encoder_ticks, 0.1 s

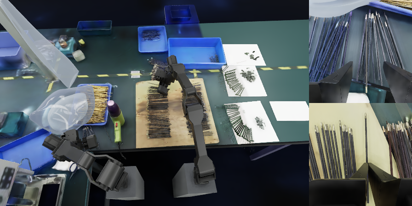R joints 9 151 134 -54 -24 -58, 561 -34 26, 25 45 -86, 94 -34 9, 0. L joints 61 77 38 -29 21 43, 184 401 55, 48 12 -87, 25 -97 0, 41. Camera -97 31 910, 51 -2 -86, -5 -100 -1
2150,3761,3577,1437,1776,1388,0,2742,2922,2475,1713,2287,2533,41

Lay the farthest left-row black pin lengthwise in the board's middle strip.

2149,3746,3573,1424,1775,1388,0,2742,2922,2475,1713,2287,2533,40
